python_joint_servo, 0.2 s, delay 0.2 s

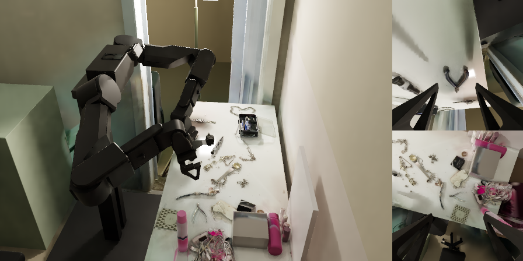R joints -32 69 29 -125 -70 -28 87, 358 -338 237, 32 9 -94, 25 -97 0, 99. L joints 77 -18 -123 111 57 -9 -80, 279 91 40, 13 29 -95, -91 42 1, 72. Camera 455 -1309 1062, -8 82 -56, 100 9 0
right.servo_j([-0.562, 1.199, 0.505, -2.174, -1.224, -0.491, 1.511])
right.gripper.move(0.099)
left.servo_j([1.337, -0.309, -2.153, 1.935, 1.002, -0.155, -1.397])
left.gripper.move(0.072)

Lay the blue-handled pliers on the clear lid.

left.servo_j([1.318, -0.312, -2.175, 1.897, 0.983, -0.144, -1.384])
